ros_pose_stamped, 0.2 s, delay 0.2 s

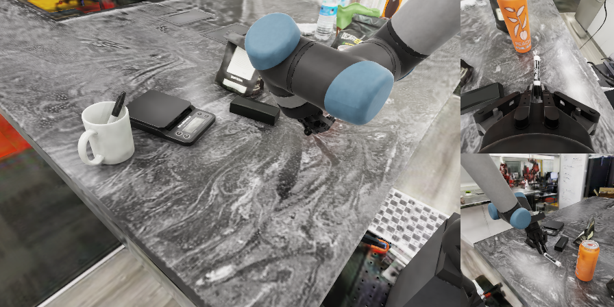R 366 -95 51, -12 -63 -77, -98 19 0, 15. Camera 207 454 416, 42 -64 -65, -80 -59 6
pose: {position: {x: 0.3659, y: -0.0955, z: 0.0515}, orientation: {x: 0.599, y: -0.724, z: 0.217, w: 0.262}}
gripper: {position: 0.0152}

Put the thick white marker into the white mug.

pose: {position: {x: 0.3658, y: -0.0956, z: 0.0825}, orientation: {x: 0.599, y: -0.724, z: 0.217, w: 0.262}}
gripper: {position: 0.0000}
